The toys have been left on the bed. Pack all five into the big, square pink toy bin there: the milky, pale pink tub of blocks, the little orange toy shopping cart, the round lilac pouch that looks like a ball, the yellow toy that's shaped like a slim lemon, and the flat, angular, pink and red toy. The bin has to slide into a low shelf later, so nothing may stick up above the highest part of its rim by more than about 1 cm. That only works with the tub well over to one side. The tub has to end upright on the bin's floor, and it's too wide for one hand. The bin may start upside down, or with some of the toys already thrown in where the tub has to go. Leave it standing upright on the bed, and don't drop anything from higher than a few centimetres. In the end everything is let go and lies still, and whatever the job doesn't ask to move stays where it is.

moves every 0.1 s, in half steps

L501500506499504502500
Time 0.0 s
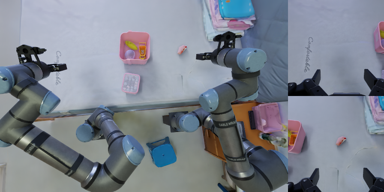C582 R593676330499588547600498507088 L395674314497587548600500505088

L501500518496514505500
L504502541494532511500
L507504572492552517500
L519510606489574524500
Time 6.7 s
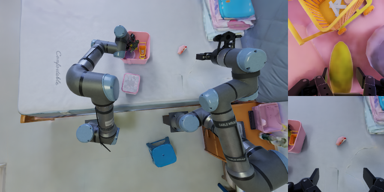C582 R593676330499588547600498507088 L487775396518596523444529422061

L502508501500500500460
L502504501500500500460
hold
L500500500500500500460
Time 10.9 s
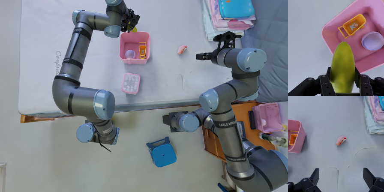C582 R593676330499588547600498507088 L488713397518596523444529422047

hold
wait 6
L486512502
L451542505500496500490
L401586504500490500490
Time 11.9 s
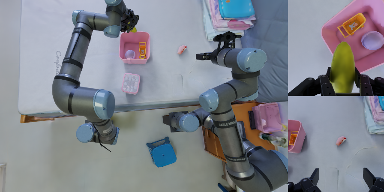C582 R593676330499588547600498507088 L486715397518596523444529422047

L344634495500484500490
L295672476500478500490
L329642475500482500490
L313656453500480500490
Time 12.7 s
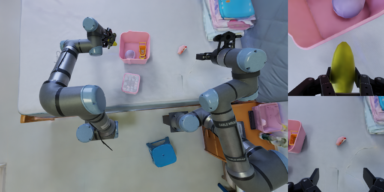C582 R593676330499588547600498507088 L446749389514596525457529414047

L393592426501486498490
L425564446501490498490
L454538464
L478518480
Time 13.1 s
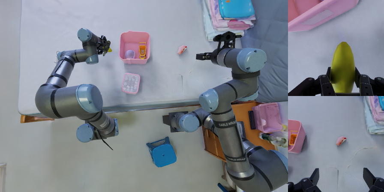C582 R593676330499588547600498507088 L435758382513596526461529413047

L489508489
L495502493
L497500498
hold
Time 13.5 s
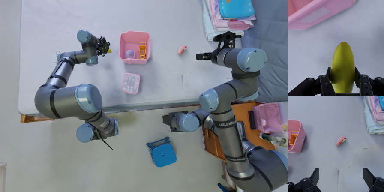C582 R593676330499588547600498507088 L434759381513596526462529412047

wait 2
L500512497
L500524497
L499534494
L498544493
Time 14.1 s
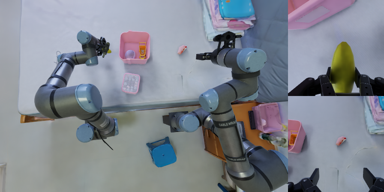C582 R593676330499588547600498507088 L434761380513595527462530413047

L499546492
L499548494
L501550498
L502552501
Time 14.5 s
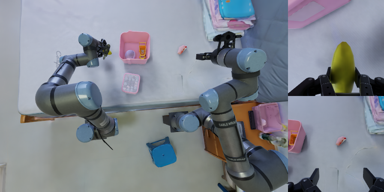C582 R593676330499588547600498507088 L434766380513595527462530413047

L503554502
L503550502
L503544502
L503538502
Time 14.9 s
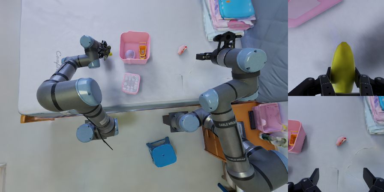C582 R593676330499588547600498507088 L434771380513595527462530413047

L503532502
L503526502
L504520501499500502514
L503514500499500502509
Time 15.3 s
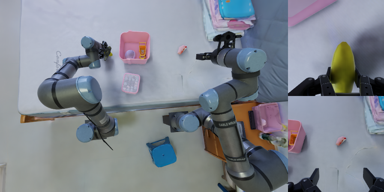C582 R593676330499588547600498507088 L434774380513595527462530413047

L503510500499500502509
L503508500499500502509
L503506500500500500507
L503506500
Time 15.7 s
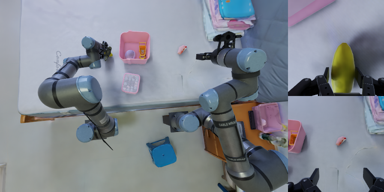C582 R593676330499588547600498507088 L434775380513596527461529413056

hold
hold
hold
hold
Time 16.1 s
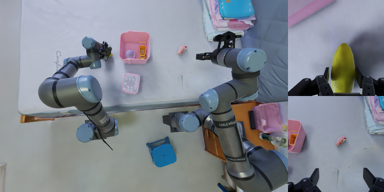C582 R593676330499588547600498507088 L434775380513596527461530413056

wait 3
L497478498
L497458495
L494412488
L490370484
L488346483500500500510
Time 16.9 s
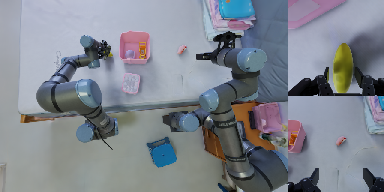C582 R593676330499588547600498507088 L434767379513596526461529412056

L486334482500500500510
L488340480500500500532
L489352481500500500532
L491390485502500501524
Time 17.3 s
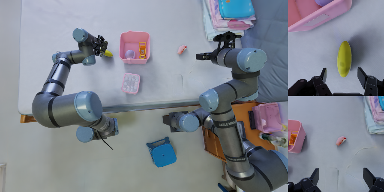C582 R593676330499588547600498507088 L433749377513596526462529412072

L493426492502500501522
L495456496502500501509
L496476499
L497486500
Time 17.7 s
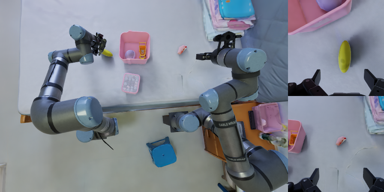C582 R593676330499588547600498507088 L433742376513596526461529412088

L497490500
L497492500
L499496502
hold
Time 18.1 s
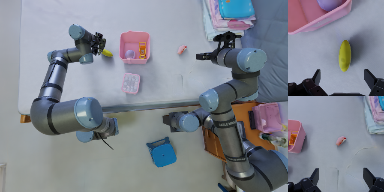C582 R593676330499588547600498507088 L432741376513596526461529413088

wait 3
L501502498
L507500495498498499500
L516498490498494499500
L525496481497488498500
L538494471495484496500
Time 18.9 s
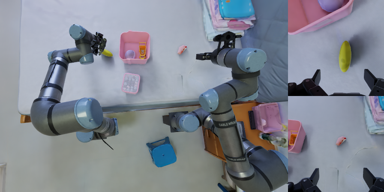C582 R593676330499588547600498507088 L433741375512596526464529412088

L547492463497478495500
L557490453495474493500
L564488444495470493500
L571486436495464493500
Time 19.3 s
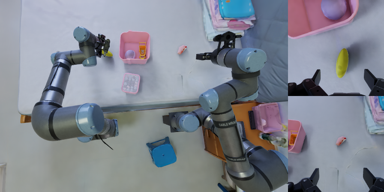C582 R593676330499588547600498507088 L440740370512596526474528408088

L578484426496460492500
L581484419495456491500
L586484413495454491500
L588484404495450491500
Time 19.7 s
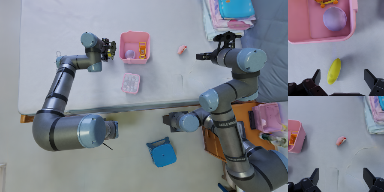C582 R593676330499588547600498507088 L449737361511596526491527404088

L589484397496448489500
L588486391494444488500
L586488384495442486500
L584488380495440486500
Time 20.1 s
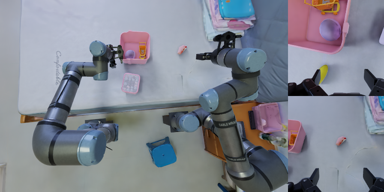C582 R593676330499588547600498507088 L460735349509596527515525404088

L580490375495440486500
L576492371495438486500
L570496369497438485500
L565498368498438486500
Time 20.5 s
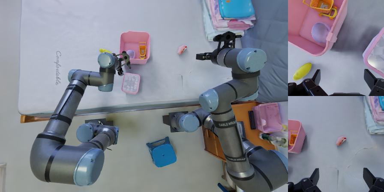C582 R593676330499588547600498507088 L469734334508596527540522411088

L558500368500438484500
L552502368500438484500
L547504369500438484500
L540506371501438483500
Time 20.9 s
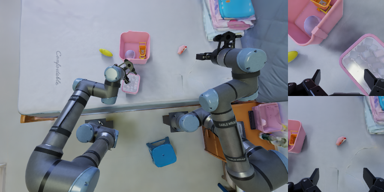C582 R593676330499588547600498507088 L476734318507595529563519425088

L535508375501440483500
L529510378501442483500
L523512383501444483500
L518514390501446483500
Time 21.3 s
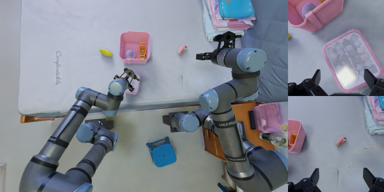C582 R593676330499588547600498507088 L480735304506595531581514443088

L513514396501448483500
L510516403501452483500
L508516409500454484500
L504516417501458486500
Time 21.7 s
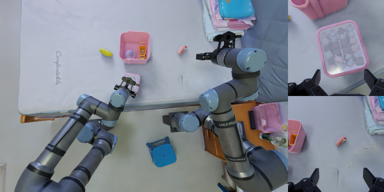C582 R593676330499588547600498507088 L482736292506594533592508461088

L502514426501462486500
L499514433501466488500
L499512443501472488500
L499512453500476490500
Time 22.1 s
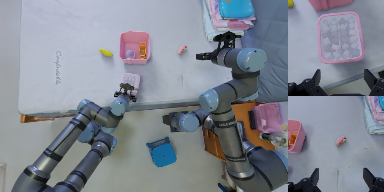C582 R593676330499588547600498507088 L482738284506594535597503475088

L498510463501482493500
L498508473499486494500
L498506483500492497500
L499504489
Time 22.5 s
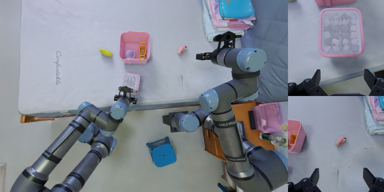C582 R593676330499588547600498507088 L482738281507593535598500481088

L498504493
L499504494
L498504496
L500502497
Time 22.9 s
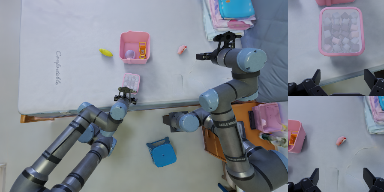C582 R593676330499588547600498507088 L482739280507593535598500482088

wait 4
R496500505498498499500
R485500516497490495500
R466502534493480489500
R443504557488466483500
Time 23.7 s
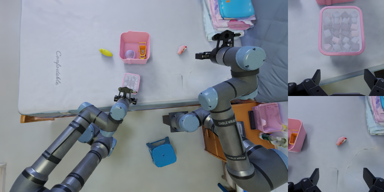C582 R591676332499589546599496511088 L481739280507593535598500482088

R416508581483450476500
R389516603479436471500
R362528621476422466500
R336542635473412463500
